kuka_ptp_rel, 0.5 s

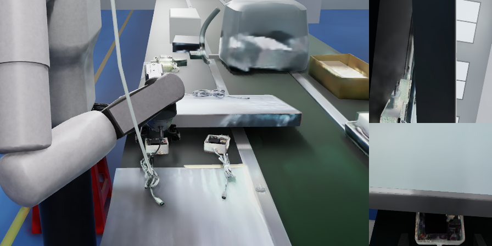R joints 4 28 -47 -116 -12 36 54, 211 93 47, -5 73 -69, 100 7 0, 70. L joints 72 11 22 -101 -102 -14 -67, 102 149 80, 100 -1 -1, 1 18 98, 38. Camera 236 -973 506, 4 93 -36, 100 -4 0

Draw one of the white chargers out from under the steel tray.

R: PTP_REL {A1 0.45, A2 -4.31, A3 -3.00, A4 5.69, A5 -1.91, A6 -1.67, A7 -2.51}
L: GRIP(0.0)
